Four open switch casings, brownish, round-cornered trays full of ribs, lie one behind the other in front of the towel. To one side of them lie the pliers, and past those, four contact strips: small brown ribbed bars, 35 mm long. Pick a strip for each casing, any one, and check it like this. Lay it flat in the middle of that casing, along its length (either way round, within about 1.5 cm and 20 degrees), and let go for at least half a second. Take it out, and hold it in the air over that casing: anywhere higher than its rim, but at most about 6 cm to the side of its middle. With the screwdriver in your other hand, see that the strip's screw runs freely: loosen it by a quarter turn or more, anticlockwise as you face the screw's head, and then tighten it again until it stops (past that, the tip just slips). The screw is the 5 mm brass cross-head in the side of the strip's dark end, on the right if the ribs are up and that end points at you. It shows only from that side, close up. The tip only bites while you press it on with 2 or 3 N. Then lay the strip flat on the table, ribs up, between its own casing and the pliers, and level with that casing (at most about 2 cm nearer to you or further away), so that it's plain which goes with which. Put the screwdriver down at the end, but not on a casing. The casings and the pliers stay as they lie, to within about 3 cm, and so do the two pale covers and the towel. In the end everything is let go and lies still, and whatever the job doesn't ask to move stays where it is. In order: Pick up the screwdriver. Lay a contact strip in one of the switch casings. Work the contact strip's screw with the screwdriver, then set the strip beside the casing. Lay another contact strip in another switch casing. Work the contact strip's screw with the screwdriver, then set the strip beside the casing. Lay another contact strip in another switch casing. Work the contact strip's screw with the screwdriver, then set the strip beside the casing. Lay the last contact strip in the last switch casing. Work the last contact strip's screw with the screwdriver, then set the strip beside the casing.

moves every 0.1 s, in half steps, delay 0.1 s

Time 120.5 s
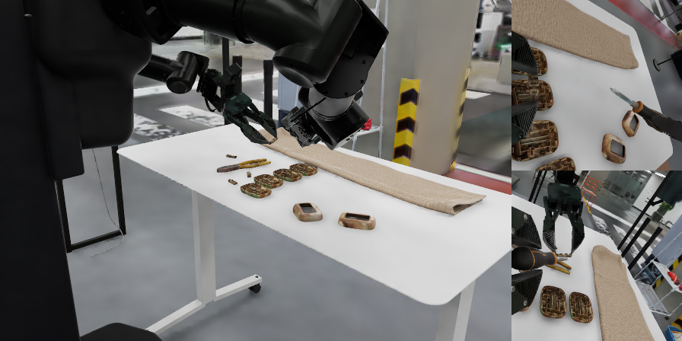C520 R527582544485538591564574480026e520513412 L513601581570558459436526427033e387533604

R547500488501498488490 L490532515494468520490e487512494
R544496489501498488490 L490530518495466518490e491516492
R545498487501496488490 L494528515495466518490
R545496487501496488490 L495528511494468520490
R547498488500496490490 L497526512493468517490
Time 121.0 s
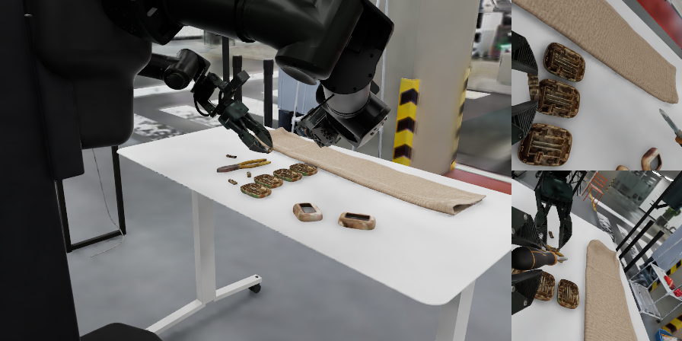C520 R537582541485539591571568483026e521512413 L512609586569569478459512410033e387536603

R541496489500496490490 L497528515493468517490
R544496492501498488490 L495532514494468520490
R540496491501496488490 L497530515494468520490
R537498491500496490490 L495528514493468517490
R525496495502498494490 L498518511496480509490e515522481
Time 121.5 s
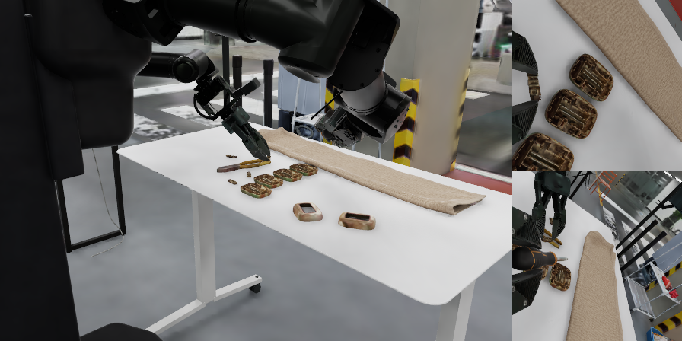C520 R547582538486540590578561485026e522512414 L511616589562578492485502401033e392540600

R516496498 L497520505498488506490
R510498500501498498490 L496524507498488506490
R510498500 L496524502497490508490
R509498501499500497490 L497520505498492506490
R507498500 L498514506499494504490
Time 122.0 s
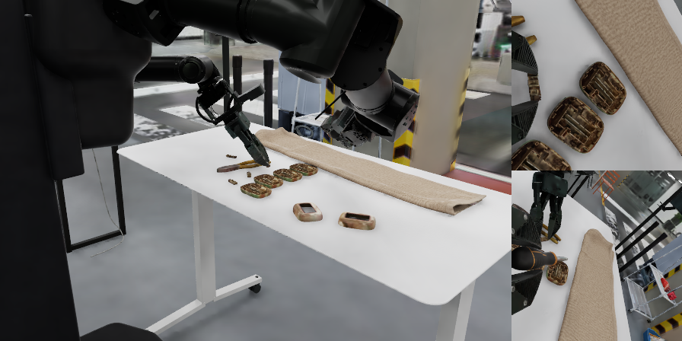C520 R549582538485540590579560486026e522512415 L511620590559581496493500400033e395543597

R503498499 L497516505
L498516503
L496518502
L494514501501498503516
L494508501499498502517
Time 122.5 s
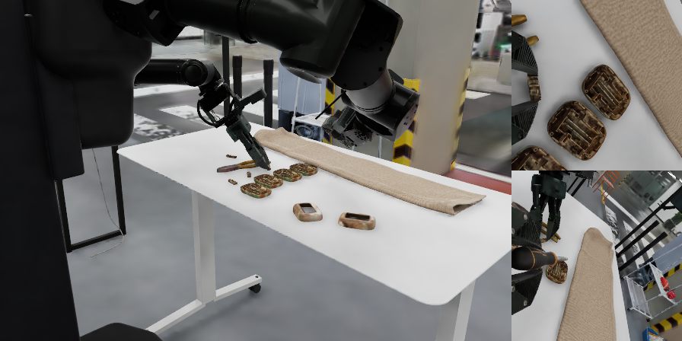C520 R549581538486540590579559486026e522512415 L511623590558581497494500400039e396544596

L496506502500500500513
L496504502500500500506
L494506505
L494506505
L495504504
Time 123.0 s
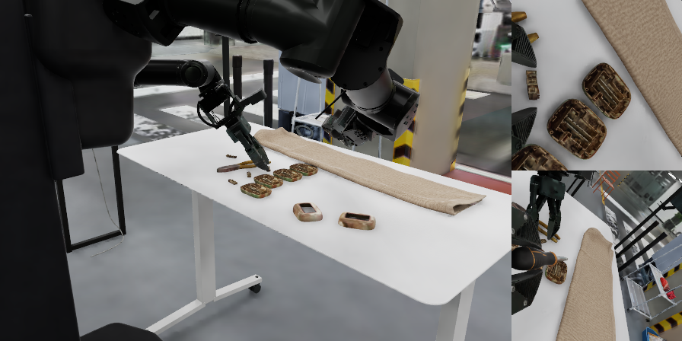C520 R549581538486540590579559486026e522512415 L511623590558581496494500400048e396545596

L496502502
hold
hold
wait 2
L500488500
L500474500500498500500
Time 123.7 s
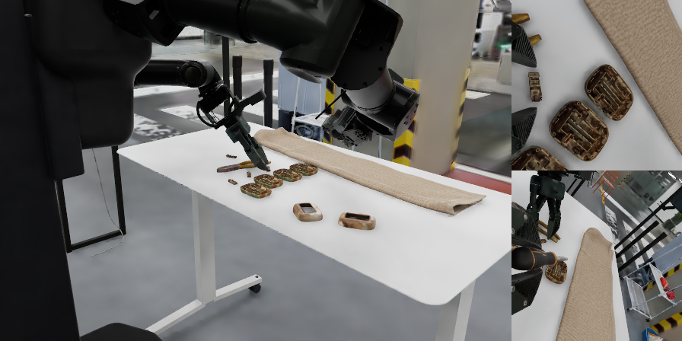C520 R549581538486540590579559486026e522512415 L510623590557582496494499400048e396545596

L498458506499488502500
L495448514499480502500
L487462520499474502500
L477482523496468502500
L468496526495466504500
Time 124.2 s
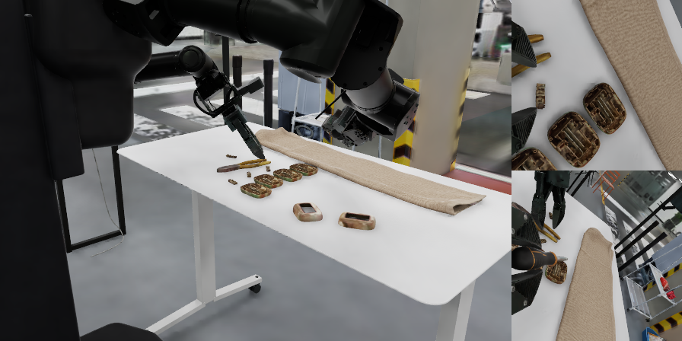C520 R549581538486540590579559486026e522512415 L505615595554584507514499401048e394546594

L466500528495466504500
L465500530495466504500e485532468
L465500530495466504500e486532467
L466498528495464504500
L465500530495464504500
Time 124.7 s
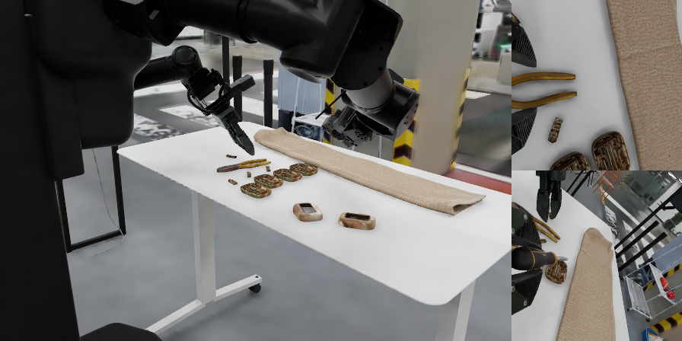C520 R549581538486540590579559486026e522512415 L494615604544587523548498412048e389553588

L466500528495466504500
L464502531495466504500
L465502530495466504500
L466502528497468505500
L480500515496480502500
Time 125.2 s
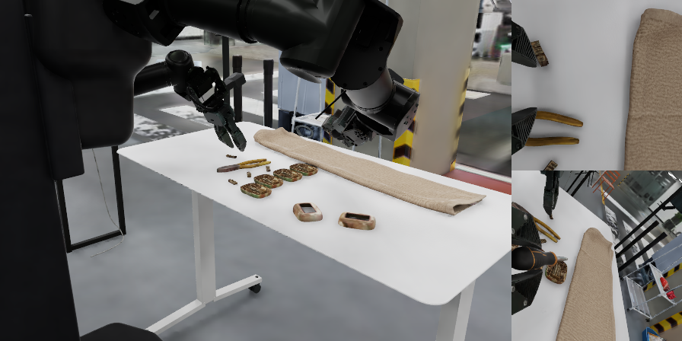C520 R549581538486540590579559486026e522512415 L485616612533589531571499429048e387557583

L487500513497484501500
L484500516499482502500
L486502510496484502500
L490502508497488501500
L492500509499490502500
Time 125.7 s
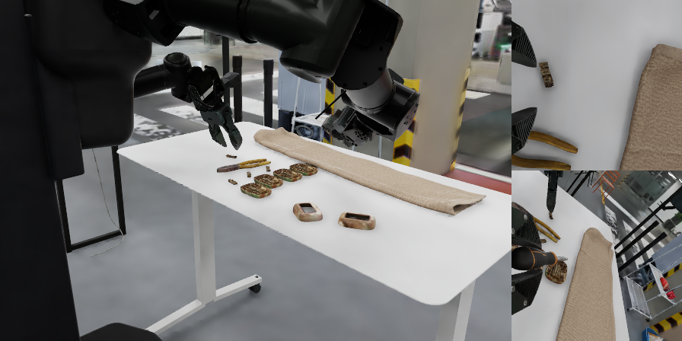C520 R549581538486540590579559486026e522512415 L481616616527590534579500439048e386559581

L494500505499494502500
L497498505498494499500
L493498507498490499500
L490500508499488502500
L498498503499494502500
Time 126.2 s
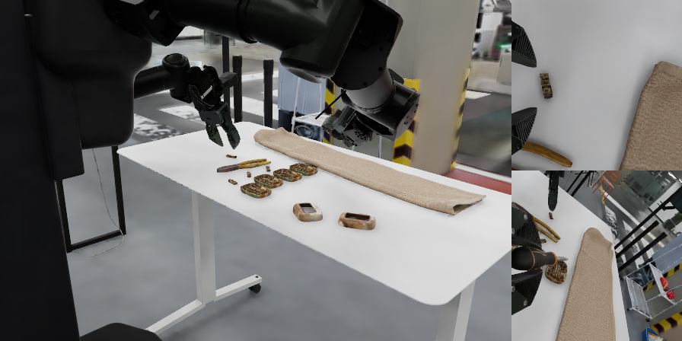C520 R549581538486540590579559486026e522512415 L479616618523590536583500444048e386559580

hold
hold
L503498499
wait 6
L504512505505498496500
L506522509508498491500
L503528502507498493500
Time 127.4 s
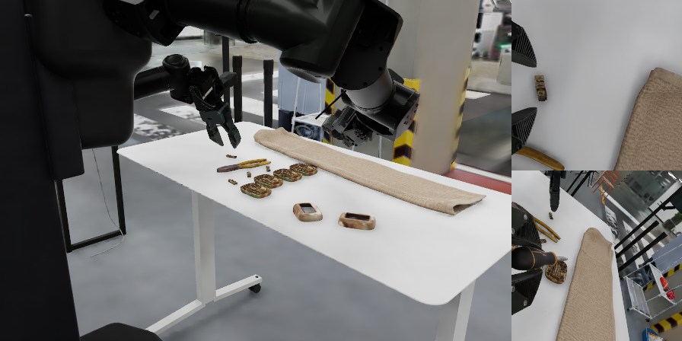C520 R549581538486540590579559486026e522512415 L481618619527588539584498446048e385560579

L497524501506498499500
L500518500
L503516499501500498500
L503516502
L501518503
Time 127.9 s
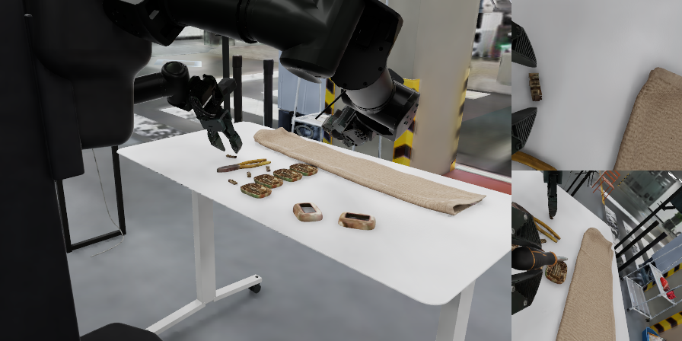C520 R549581538486540590579559486026e522512415 L481621620528587541585498447048e384561578

L501518503
L502510501503500499500
L502502501503500499473
L501502496500502500473
L501504496500502500480
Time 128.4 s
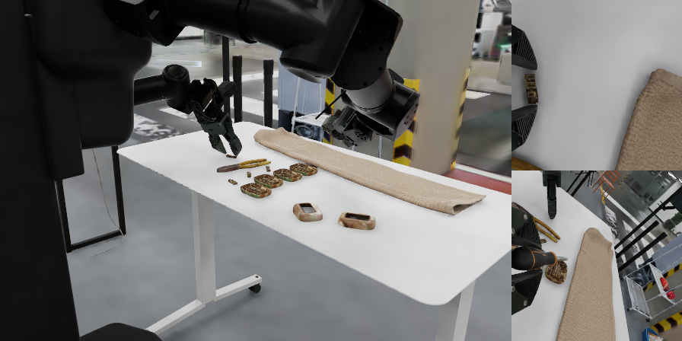C520 R549581538486540590579559486026e522512415 L481623621527586543585499447033e384561578

L501504496500502500490
L498504496499500502490
L499502497499500502490
L499502497
hold
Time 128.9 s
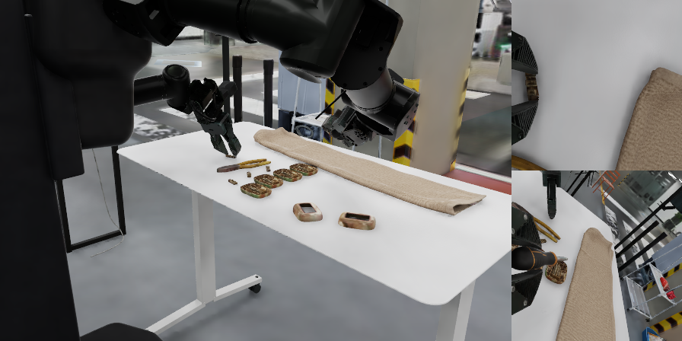C520 R549581538486540590579559486026e522512415 L481623621527587542585499447033e385561578

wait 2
L498490499
L498476499
L512458496501506498490
L525444495502510497490
L543456486502512497490
L556474478501512498490
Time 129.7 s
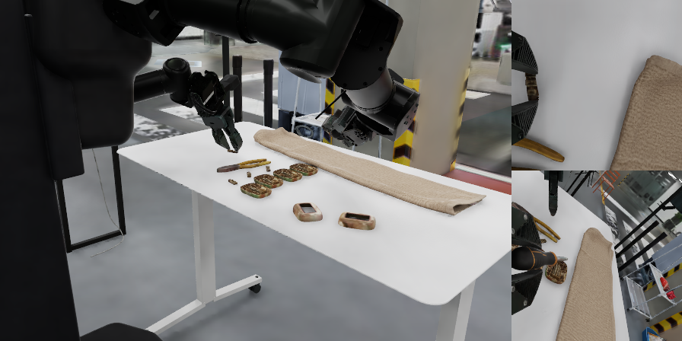C520 R549581538486540590579559486026e522512415 L485616617530587540581499441033e388560579

L559486467501512498490
L560488468501510498490
L561492467501512498490
L565490465501512498490
L540492481501506498490
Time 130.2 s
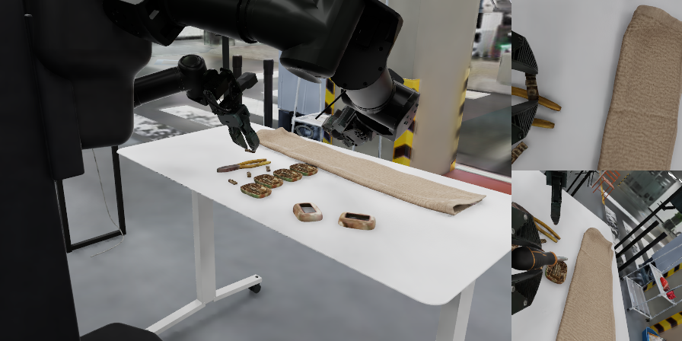C520 R549581538486540590579559486026e522512415 L501614606534587536573499432033e400559578

L542492480501508498490
L552494477503510499490
L566490463501512498490
L541492479501506498490
L540492481501506498490
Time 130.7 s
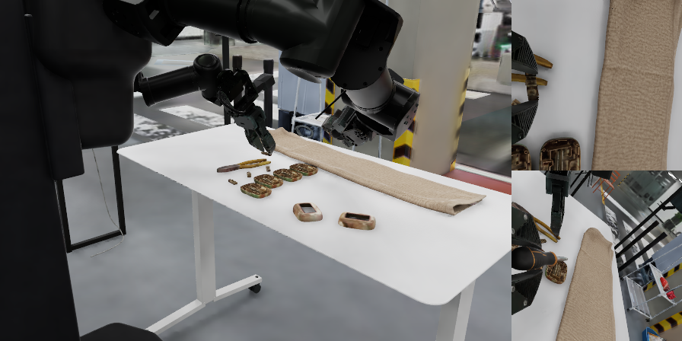C520 R549581538486540590579559486026e522512415 L512614600537587533568499427033e409557577

L553494475500510500490e542478509
L566488463501514498490e552470509
L542488485503506499490
L538492483501506498490
L542494480501508498490
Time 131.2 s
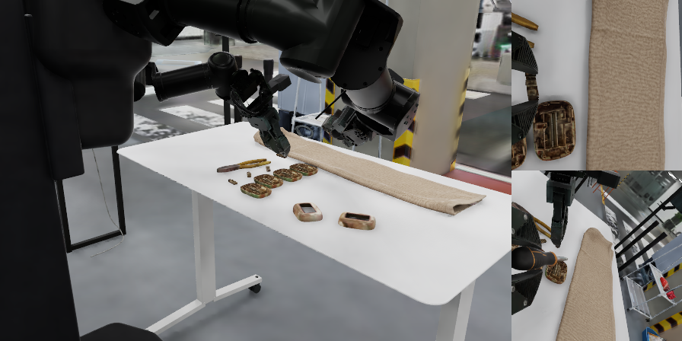C520 R549581538486540590579559486026e522512415 L523614593539587530562499422033e418553577

L542492478501508498490
L535492485e528474509
L528492490501504498490e523474516
L517492500
L513494502
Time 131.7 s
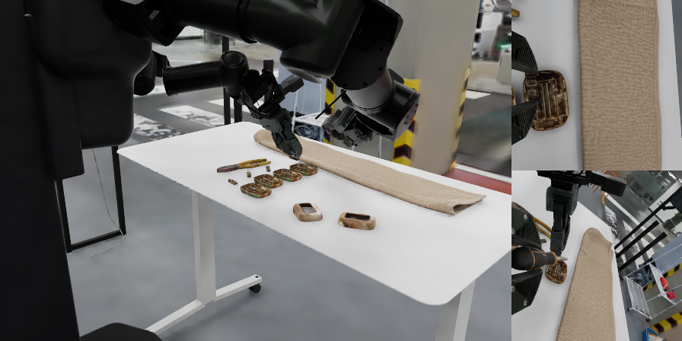C520 R549581538486540590579559486026e522512415 L531613588542587528557499418033e424548578

L517496497500502500490
L519494494e515480510
L516492498501502498490e512480515
L513494502
L513494502503502499490
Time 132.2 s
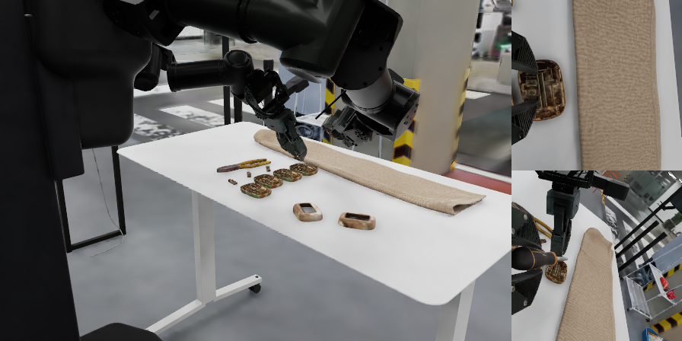C520 R549581538486540590579559486026e522512415 L534614586542587527556499417033e427546578

L513494499
L509492501
L504494505e500492510
L504494505e499492509
L500494510
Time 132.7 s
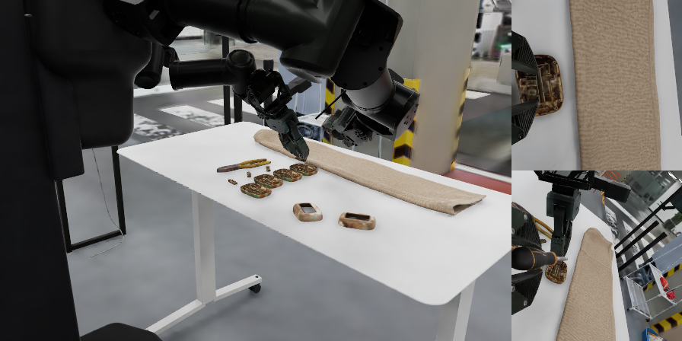C520 R549581538486540590579559486026e522512415 L535613584542587527555499416033e428544579

L502496508
L502498504
hold
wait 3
L505512503
L508522506
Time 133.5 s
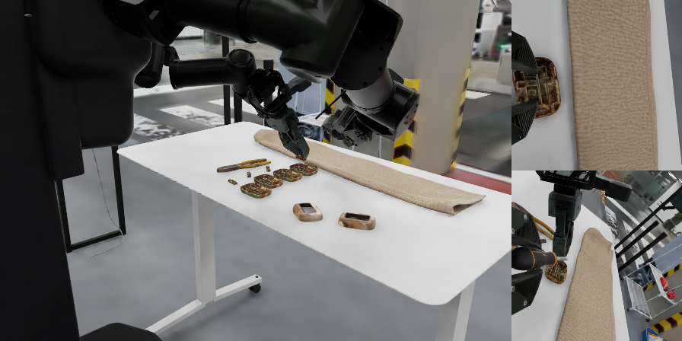C520 R549581538486540590579559486026e522512415 L536615586542586527555499417033e429544579

L509524504
L510518500
L509514501
L507508500e511486505
L504508498e508486506
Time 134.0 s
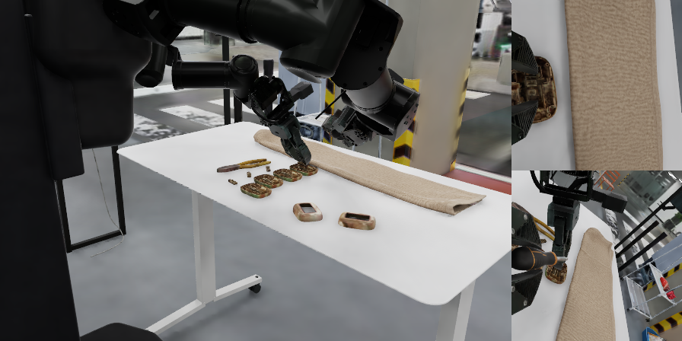C520 R549581538486540590579559486026e522512415 L538618586543586527555499417033e431543578

L502512501
L499516502
L500510500
L502504494499500502517
L501502496499500502517
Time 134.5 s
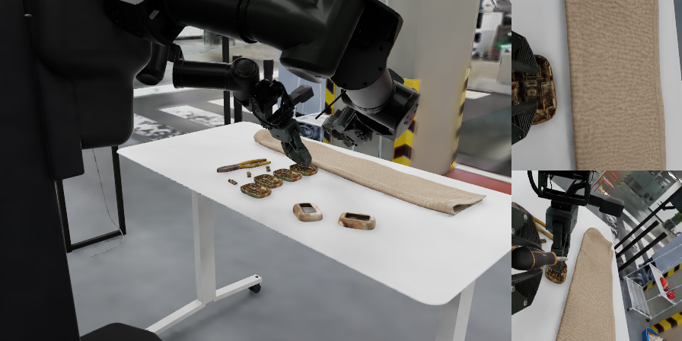C520 R549581538486540590579559486026e522512415 L537621587542587527556500417039e431542578

L503498495500500500513
L502498497500500500505
L502500497
L502500497
hold
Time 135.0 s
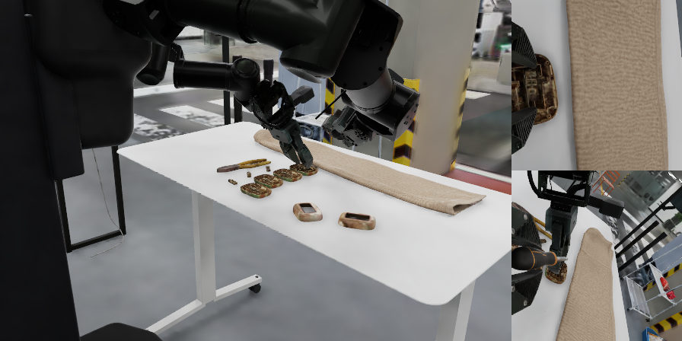C520 R549581538486540590579559486026e522512415 L537621587541587527556500417047e432541578

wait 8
L499500502
L497502505
L497502505500500500474
L497502505500500500474
L498502503500500500480
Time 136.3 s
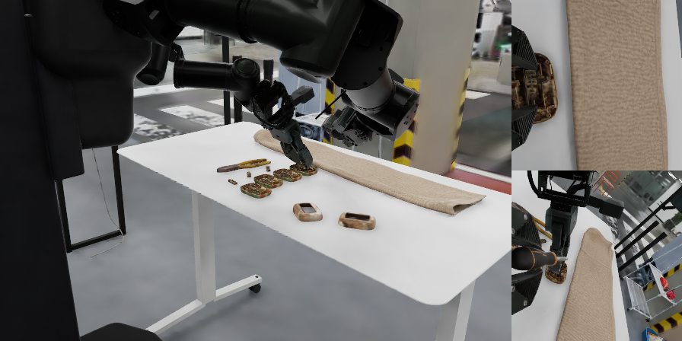C520 R549581538486540590579559486026e522512415 L538621587542587527555500417033e432541578

L498502503500500500490
L498502503500500500490
L498502503500500500490
R498498503 L497490501501502498490
R495496504 L497478501501504498490
R488492507503502502490 L498468499503516495490
R484490509 L498460499507526493490
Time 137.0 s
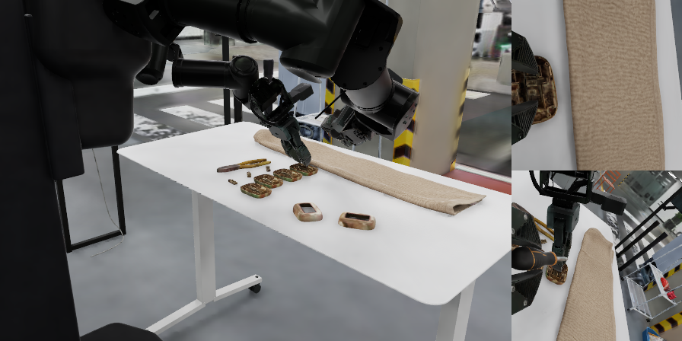C520 R548580539486539591579560486026e522512414 L537616587546585525548500412033e428540583

R480492508502502504490 L495460504510532490490e464480553
R480490508502502504490 L496464499511536488490e461476553
R482490509502504504490 L492470504512536489490
R482490509 L494470498512538489490
R480490508502502504490 L493468500512538489490
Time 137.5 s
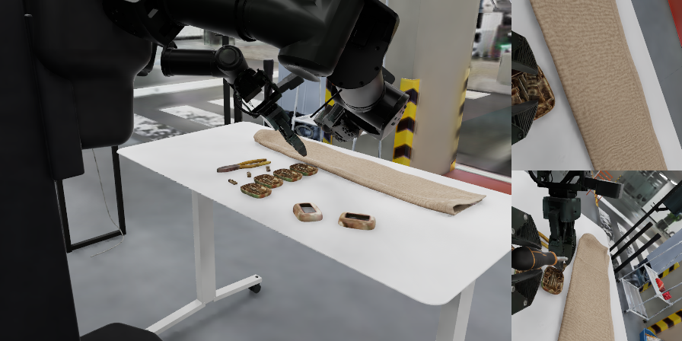C520 R543578541487538592577562485026e521511413 L536608587560578516521504402033e420536593

R482490509504502505490 L490468500510536490490
R482492509502502504490 L490468500510536490490
R480492508502504504490 L492470502511536488490
R480490508 L493470500512536489490
R478492507501502506490 L490472500511536491490
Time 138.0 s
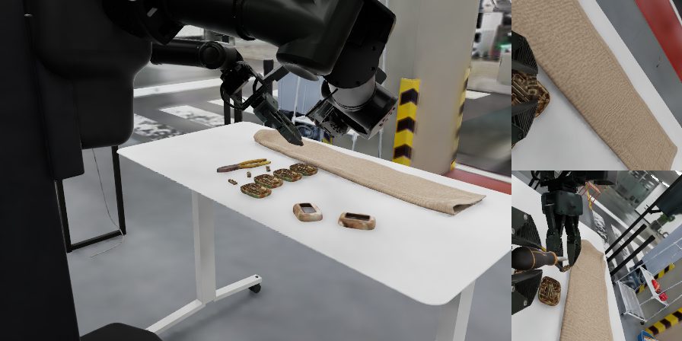C520 R539575544488535593575565485026e521511412 L534601587571571500488513402033e411529602

R482490509 L493468500510536490490
R482490509502502504490 L492470502511534488490e469486517
R482490509502504504490 L492470502511534488490e471490514
R480492508502504504490 L491472499510536490490
R478492507 L490474500511536491490
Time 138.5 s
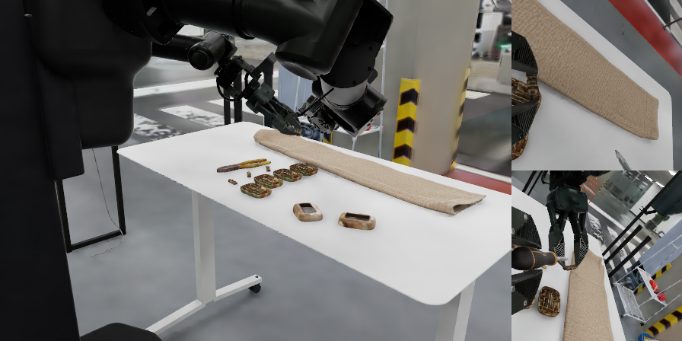C520 R534573546490533594572567484026e520511412 L533592586575563481458524413033e404524606

R480492508502502504490 L491472503510534490490
R482490509504504505490 L491474503510534490490
R480492508 L491474506511534491490
R478492507502502504490 L491472506510534490490
R482490509502502504490 L493472507510534490490
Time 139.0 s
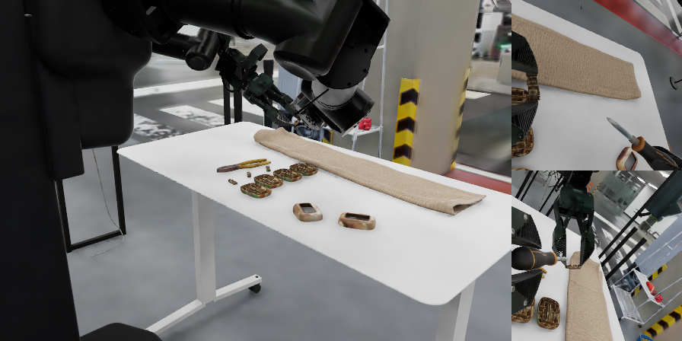C520 R530570548491530595570570484026e520511411 L531584585571558461434536434033e402521608

R480492508501502506490 L492474509511534491490
R480492508502504504490 L495472504511534488490e517506492
R479492510502502504490 L497470501511534488490e526510491
R477492509501502506490 L497472501508534488490
R481492514 L497470501508534488490
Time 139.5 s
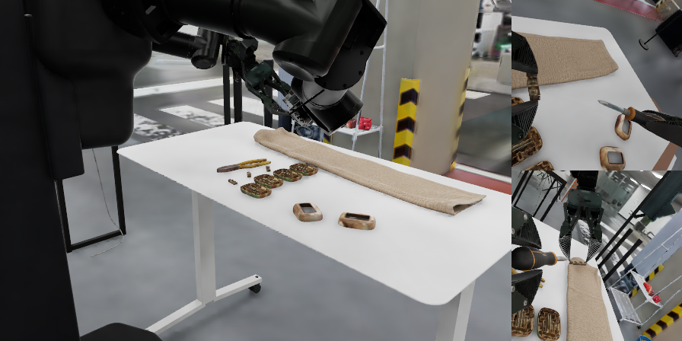C520 R526568550493529595567572483026e520512411 L528576585561556444421549462033e406521607

R479494517502502504490 L497472505510532490490
R484498528 L501478506507522493490
R488504533 L505486503503512495490
R493504532503500502490 L503492499502508497490
R495504525 L503492499
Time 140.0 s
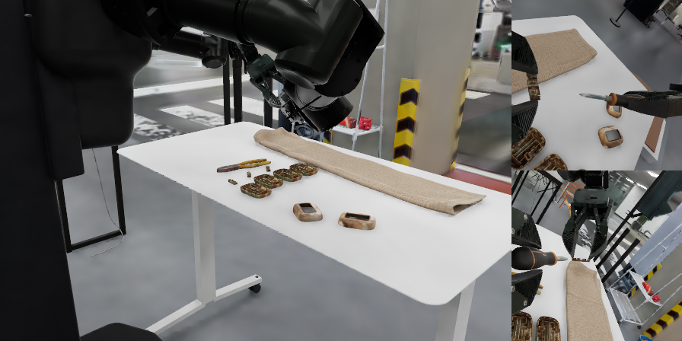C520 R523568557493528596565574483026e521515414 L527572586553556436419555480033e415521604

R497502519 L501494498501504498490
R497502515 L499496497
R499502516 L502496497
R498504518 L502496497
R497502519 L502496497
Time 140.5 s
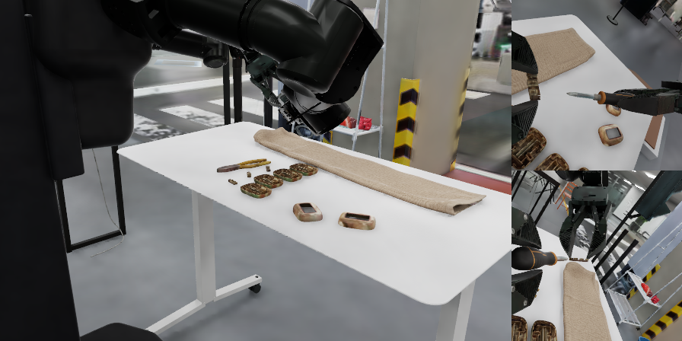C520 R523569560494527596565574483026e522518417 L527572586552556436419555482033e416521603

R497502515 L502496497
R497500508 L502498497
hold
hold
hold
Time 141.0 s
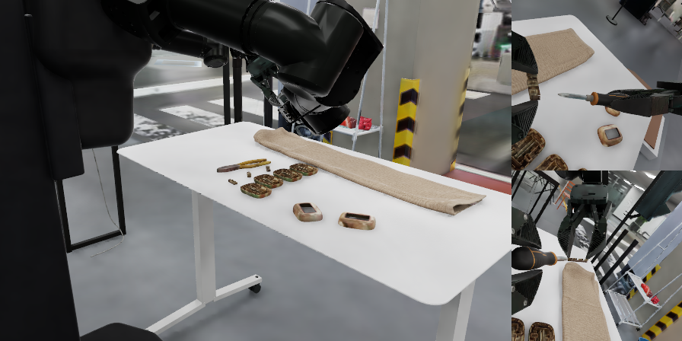C520 R522569561493527596565574484026e522519418 L527572585552556436419555482033e416521603

hold
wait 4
R499504502
R498508503
R497508508
R498506513
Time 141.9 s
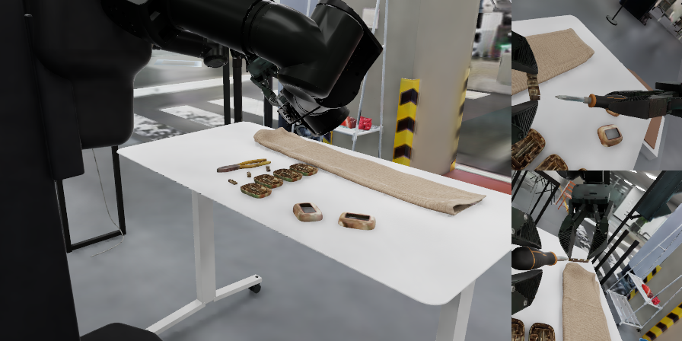C520 R522570562493527596565574484026e522520419 L527572585552556436419555482033e416521603

R499504512
R498500506
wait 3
R499500502
R501500503
R501500506
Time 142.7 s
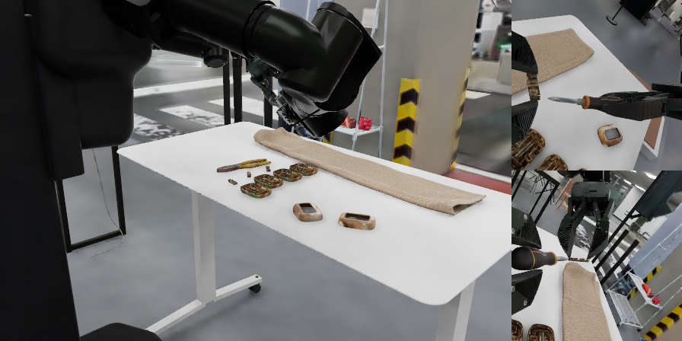C520 R522570564493527596565574484026e522522421 L527572585552556436419555482033e416521603

R502502508
R499504512
R499504512
R499502512
R499502512
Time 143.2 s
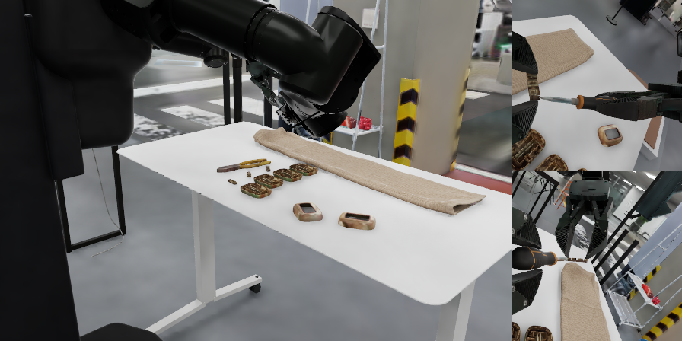C520 R522571567493527596565574483026e523523423 L527572586553556436419555481033e416521603

R500502507500496486490
R502500504501492470490 L499498497
R503500502503490463490 L501496496
R502500501503490463490 L501496496
R502500501502490465490 L501498496
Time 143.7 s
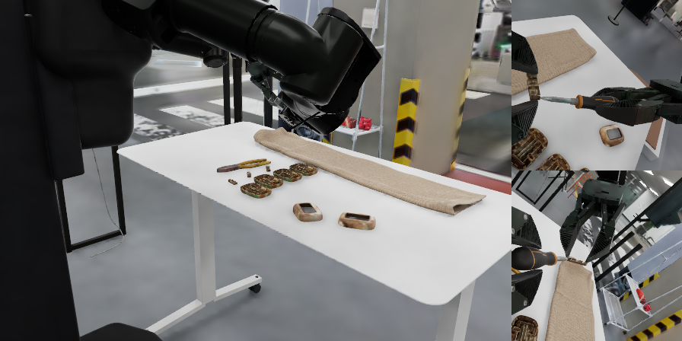C520 R522572567494528596583555489026e523523423 L527572586553556436419555482033e416521603

R503500502502490465490 L501498496
R504500501502490465490 L501498496
R504500501503492463490 L502498494
R502498501503492463490 L502498494
R502498501502490465490 L501498496
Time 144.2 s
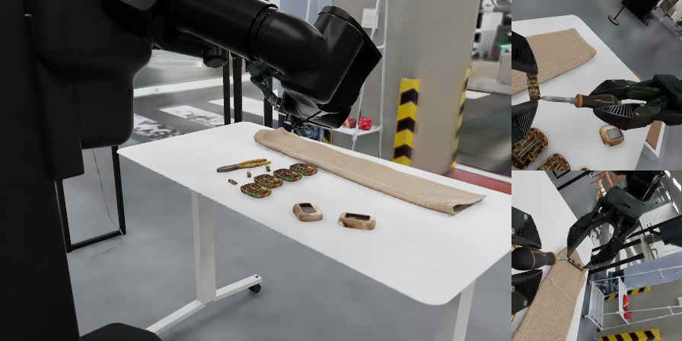C520 R523573567496528596597524497026e524523424 L527572586553557436419555481033e416521603

R503498502500490464490 L501498496
R504498501501490462490 L502498494
R503496499503490463490 L502496494
R503496499502490465490 L502496494
R502496501502490465490 L502498494
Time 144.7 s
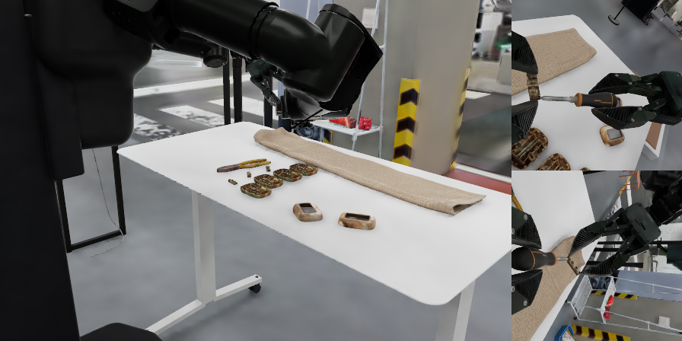C520 R525573567497529596599487507026e524522424 L527572586553556436419555482033e416521603

R502496501502490465490 L501498496
R502496501502490465490 L501498496
R502496501501490462490 L501498496
R502496501501490462490 L501498496
R501496503502490465490 L501498496
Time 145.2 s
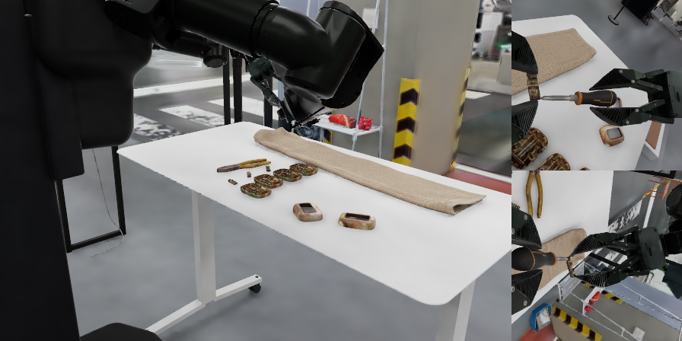C520 R526572567498529596587454515026e525521425 L527572586553556436419555482033e416521603

R501496503502490465490 L501498496
R499496502502488465490 L501498496
R499496502502488465490 L501498496
R499496502502490465490 L501498496
R499494502503490463490 L501498496
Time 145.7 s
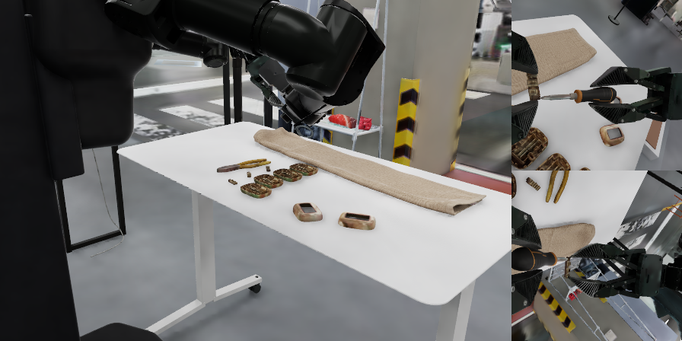C520 R527571567499527596565427521026e525520425 L527572586553557436419555481033e416521603

R497494501501490462490 L502498494
R497496501499494480490 L502498494
R494498501 L501498496
R496498499 L501498496
R496500499 L502498494
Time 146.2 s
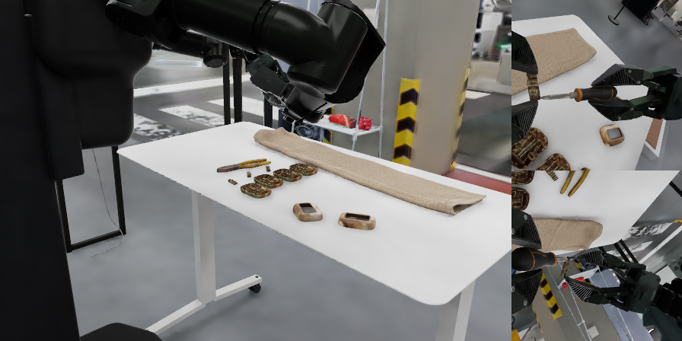C520 R527571567500528596557421523026e525520425 L527572586553557436419555482033e416521603

R494500501 L501498496
R494500501 L501498496
R496500499 L501498496
R496500499 L501498496
R494500501 L501498496
R494500501 L501498496
R496500499 L501498496
R496500499 L501498496
R494500501 L501498496
R494500501500504517490 L501498496
R493502500499508533490 L501498496
R493502500500508539490 L501498496
R493502500500508539490 L501498496
R492502502497510539490 L502498497
R492500502497510539490
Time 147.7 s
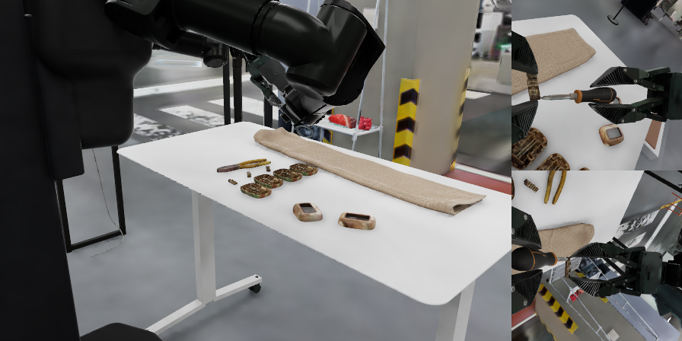C520 R527572567499528596580443518026e525520424 L527572586552556436419555482033e416521603

R492500502500508539490
R492500502500508539490
R493500503499510538490
R492500504499510538490
R491498503500510539490
